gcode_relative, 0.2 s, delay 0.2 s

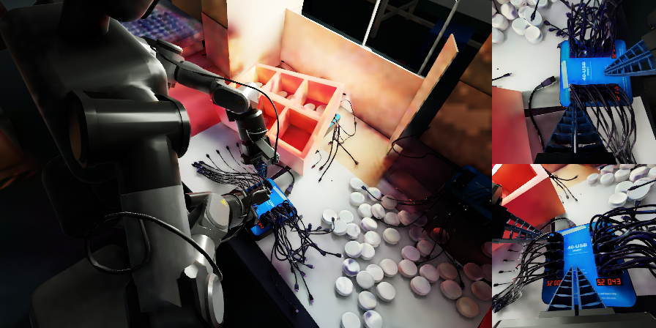R 246 -204 60, 69 13 -71, -12 -95 -29, 4. L 335 -141 82, -5 -51 -86, -99 11 0, 1. Camera -67 -559 890, 38 48 -79, 79 -61 0

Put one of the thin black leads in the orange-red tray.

T1 G91 G1 X0.0 Y0.0 Z0.0 A0.0 B0.0 C0.0 S4.9
T2 G91 G1 X-0.7 Y0.1 Z5.3 A0.2 B0.0 C0.0 S0.0
